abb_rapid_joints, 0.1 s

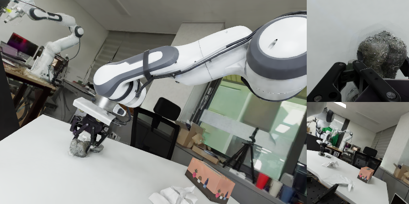R joints 36 66 -2 -60 4 131 53, 648 450 31, 7 4 -100, 34 94 6, 58. Camera 43 465 261, 95 -31 7, -30 -85 44
MoveAbsJ [36.4,66.1,-2.4,-60.2,3.9,131.3,53.2], vmax, fine, tool0;
g_MoveTo 58.3;

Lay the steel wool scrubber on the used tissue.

MoveAbsJ [36.0,66.3,-2.0,-59.8,4.1,131.6,52.3], vmax, fine, tool0;
g_MoveTo 18.2;
